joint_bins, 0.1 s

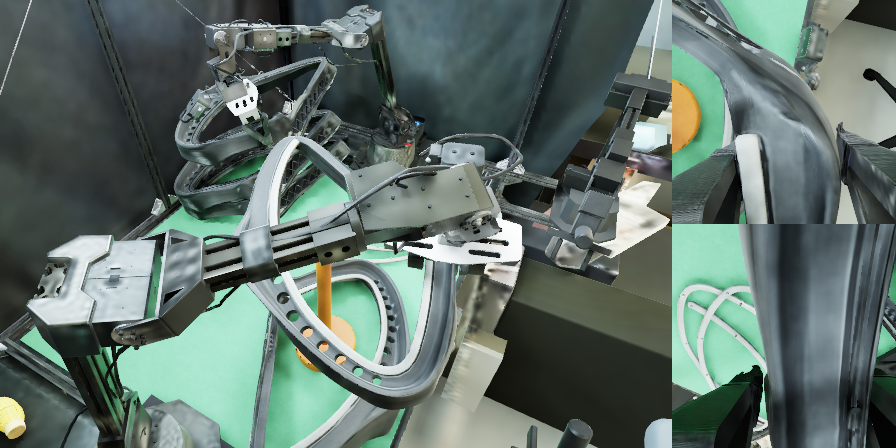R joints -30 19 -28 10 111 20, 160 -107 248, -23 -12 -96, 67 -74 -7, 44. L joints -50 9 -20 25 87 -65, -287 118 295, 9 -47 -88, -96 -27 5, 47. Camera -335 523 723, 34 -65 -68, -89 -47 1

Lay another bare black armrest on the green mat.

128 128 128 128 128 128 0 128 130 135 129 122 125 9
